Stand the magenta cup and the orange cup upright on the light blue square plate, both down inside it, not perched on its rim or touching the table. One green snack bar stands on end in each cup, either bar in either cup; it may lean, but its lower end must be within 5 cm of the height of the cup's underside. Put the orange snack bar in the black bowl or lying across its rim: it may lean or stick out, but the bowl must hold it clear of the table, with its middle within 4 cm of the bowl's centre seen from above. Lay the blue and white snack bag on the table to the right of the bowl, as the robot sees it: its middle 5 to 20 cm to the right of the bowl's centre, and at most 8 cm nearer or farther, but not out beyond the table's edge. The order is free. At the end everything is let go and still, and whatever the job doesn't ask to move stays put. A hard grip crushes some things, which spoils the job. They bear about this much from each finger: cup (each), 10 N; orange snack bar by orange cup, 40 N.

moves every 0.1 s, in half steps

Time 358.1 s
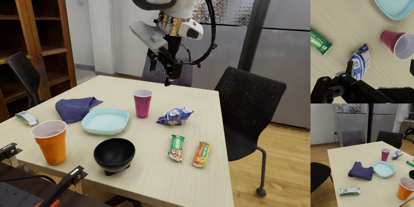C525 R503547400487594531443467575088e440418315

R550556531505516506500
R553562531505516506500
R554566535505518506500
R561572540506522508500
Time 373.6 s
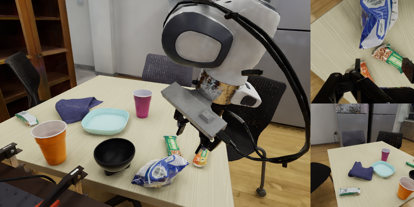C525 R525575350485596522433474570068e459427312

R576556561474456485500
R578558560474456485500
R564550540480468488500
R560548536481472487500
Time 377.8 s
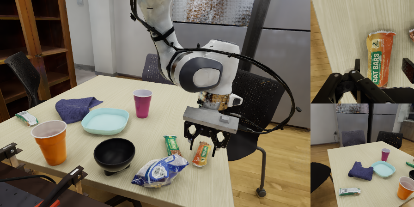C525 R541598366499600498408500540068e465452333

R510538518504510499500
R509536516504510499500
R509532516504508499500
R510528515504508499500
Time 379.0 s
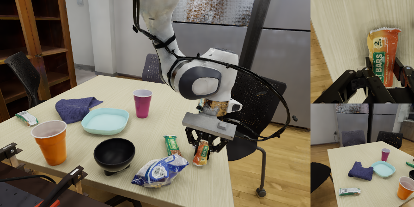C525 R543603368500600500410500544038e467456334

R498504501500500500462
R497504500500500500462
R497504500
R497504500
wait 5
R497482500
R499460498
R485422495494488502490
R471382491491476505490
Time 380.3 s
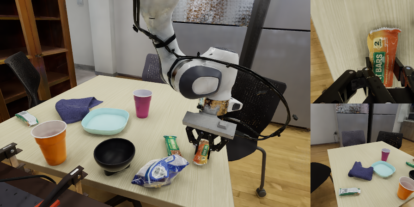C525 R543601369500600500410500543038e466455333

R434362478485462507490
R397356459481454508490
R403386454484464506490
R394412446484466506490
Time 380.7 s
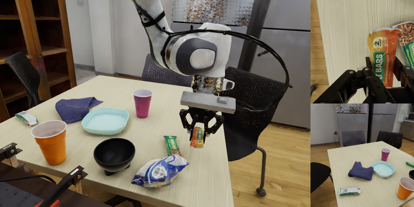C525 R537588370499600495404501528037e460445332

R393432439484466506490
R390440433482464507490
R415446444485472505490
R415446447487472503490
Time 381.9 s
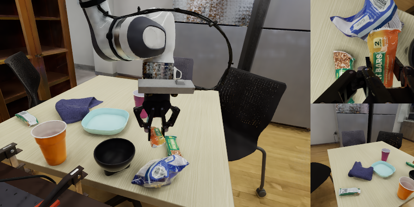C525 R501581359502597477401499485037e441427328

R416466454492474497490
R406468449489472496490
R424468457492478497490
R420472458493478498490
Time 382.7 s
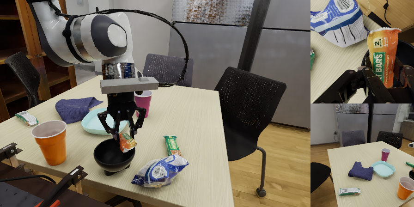C525 R480581353512595470408499462037e430422325

R449492465497484497490
R464492467497488497490
R477502473499492498490
R489508478
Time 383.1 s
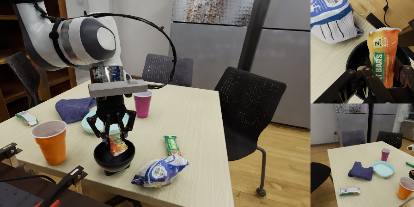C525 R474583351514594470410499456037e428422326

R497514481
R499516483
R498516486
R498512488
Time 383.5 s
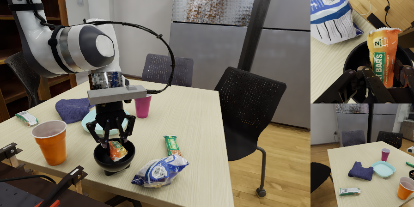C525 R474587350515594470411500454037e428424329

R499510490
R501510492
R502506493
R503500495
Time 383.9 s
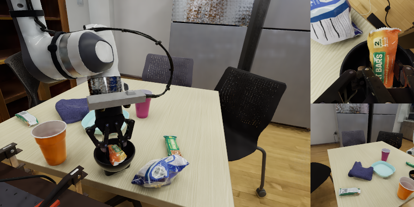C525 R473589349515594470411500454037e428426331

R502496496
R502494496500504500521
R500492494500504500521
R500492494500504500521
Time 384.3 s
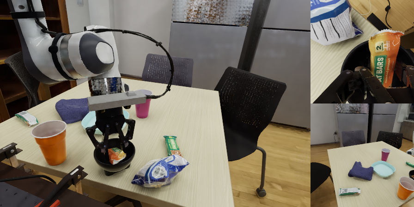C525 R474590349516594470411500454044e428427332

R499492496500502500514
R499492496500502500505
R497492497
R497492497
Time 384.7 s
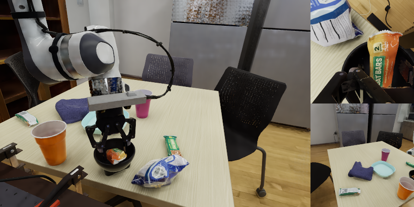C525 R474590349515594470411500455058e428427331

R497492497
R497492497
R498494494
R498496494
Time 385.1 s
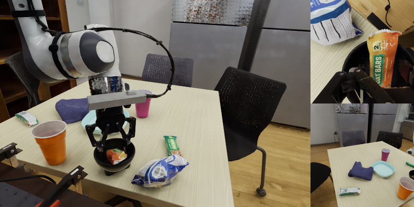C525 R474589349515594470410500456058e428426331

R499496493
R499498496
hold
hold
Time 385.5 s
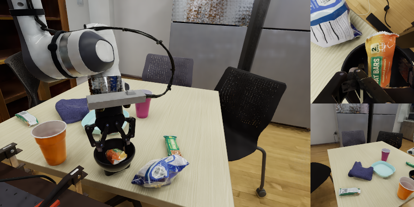C525 R474589348515594469410500456058e428426330

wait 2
R498480507
R493458514
R470432526492494497500
R443412535486488493500
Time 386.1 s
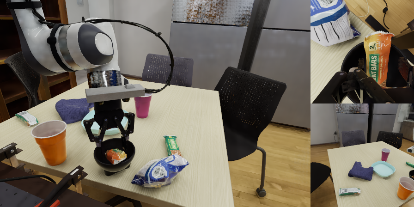C525 R473586349515594468410499456058e427423328

R424416541482486489530
R417428542480484486530
R423442539480484483527
R429456537479484481518
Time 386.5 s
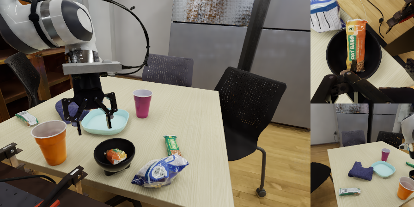C525 R458573354522588459414498449082e418417320

R430464539479484481510
R427468541479484481500
R426474545480484480500
R424478547480484480500
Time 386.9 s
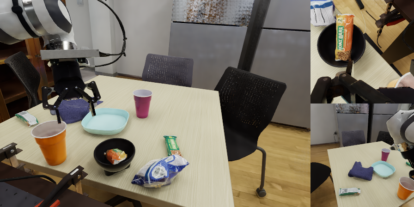C525 R446567357531582451418497443088e412417319

R422484548481484477500
R420496548481484477500
R417506547481484477500
R414514547479484478500
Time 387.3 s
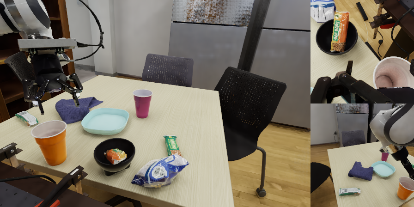C525 R433562361543573447423499436088e405419322

R410526545479484478500
R406536544479486478500
R404544542479488478500
R412566536481488477500
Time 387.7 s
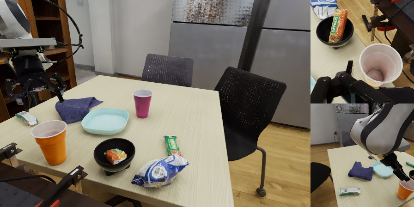C525 R421562365554563445429499429088e395426328

R419584532481488477500
R431592527481488477500
R449584520486492483500
R468582514487494485500
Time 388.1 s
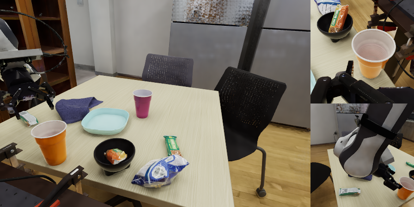C525 R412570368564553444434500425088e386438335

R482576507490496488500
R490570503491498489500
R493566501492498491500
R492560499492496491500
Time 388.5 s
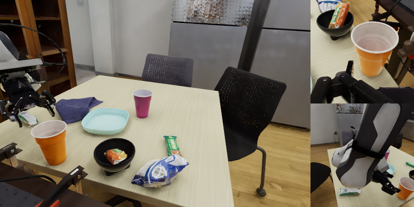C525 R412575368567548443435499424088e383445339

R490556501494496492500
R490552501496496493500
R490550501496496493500
R492548499496496493500
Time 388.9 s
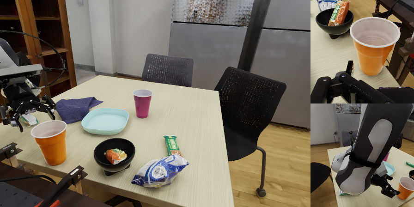C525 R412579367569545443436499423088e381449341

R492546499496494493500
R493542501498496494500
R493538501498496494500
R493532504
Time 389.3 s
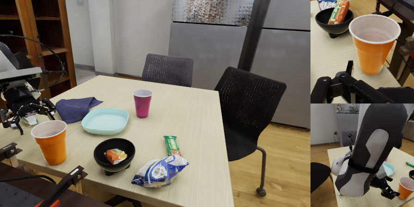C525 R412581367570543443437499422088e380451342

R493530504
R493530504
R493530501
R494528500
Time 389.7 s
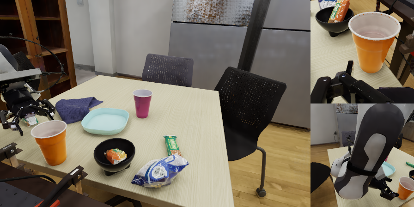C525 R411582367570543443437499422088e379453342

R497520500
R501512502
hold
R501496502
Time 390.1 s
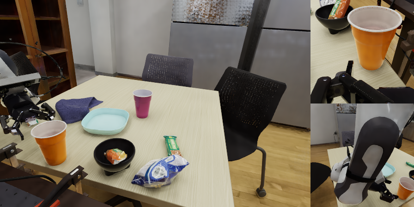C525 R411586367572541444438500421088e378456343

R501494502
R500494500
R502494499
R503494497
R503494497
R502494499
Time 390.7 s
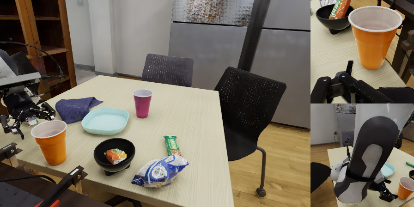C525 R411585368571541444438500422088e378456343

R500496497
R500496497
R499498496
R500498494
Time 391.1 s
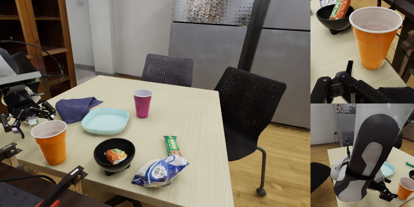C525 R411585368571542444438500422088e379456343

R500500494
R500500494
hold
hold
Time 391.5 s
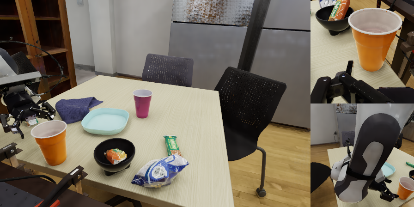C525 R411585367571541443438500422088e379455343

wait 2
R515504493
R533506483
R550508473
R564510467
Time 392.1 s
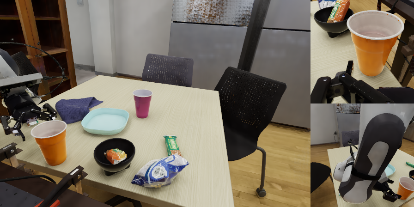C525 R415585364571541443438499421088e380454343

R568510463
R568508463
R559506465
R552504469
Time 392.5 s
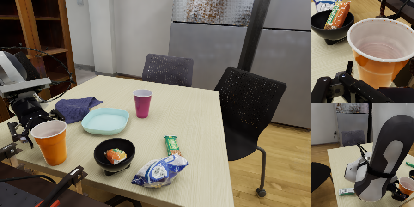C525 R424587358571541443438498422088e383452343

R534502481506500500492
R520500493506500500492
R513500502506500500495
R509500508
